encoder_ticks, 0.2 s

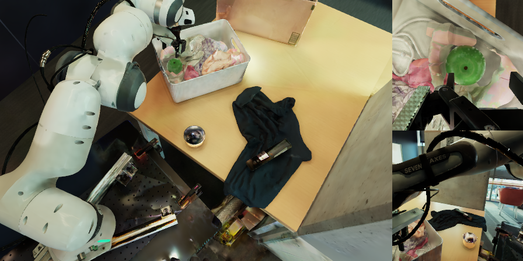R joints 27 62 6 -53 0 111 18, 653 414 153, -10 5 -99, -21 98 7, 71. Camera 204 -289 1013, 29 34 -90, 76 -65 0
2359,2748,2119,1445,2043,3311,2258,71

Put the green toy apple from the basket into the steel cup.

2367,2771,2109,1453,2032,3331,2263,70
